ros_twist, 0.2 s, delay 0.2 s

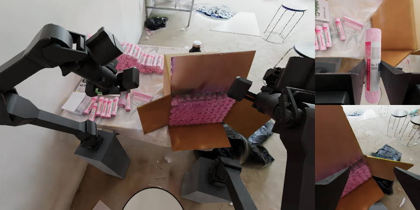R 203 -300 310, 79 -9 -61, -20 -97 -12, 86. L 132 128 280, 38 -28 -88, 15 -92 36, 21. Camera -155 -71 653, 56 15 -81, 26 -97 0

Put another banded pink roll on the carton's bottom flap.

right_twist: {linear: {x: -0.051, y: -0.123, z: 0.036}, angular: {x: -0.23, y: 0.01, z: -0.49}}
right_gripper: {position: 0.086}
left_twist: {linear: {x: -0.057, y: -0.278, z: -0.017}, angular: {x: -0.10, y: -0.04, z: -0.06}}
left_gripper: {position: 0.016}
